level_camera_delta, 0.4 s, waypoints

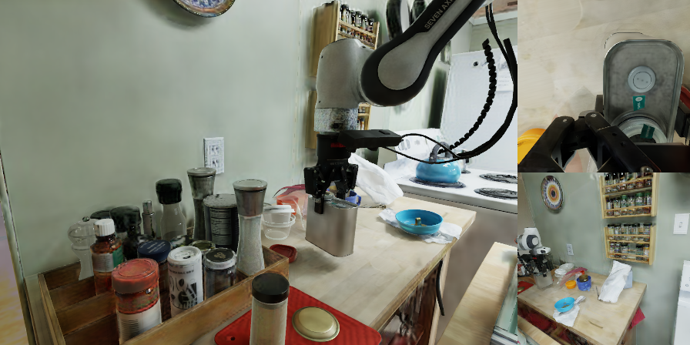R 163 200 582, 0 100 -2, -87 -1 -50, 61. Camera 321, 0 20 98, 100 -1 0

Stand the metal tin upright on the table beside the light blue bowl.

R642480536501490499460
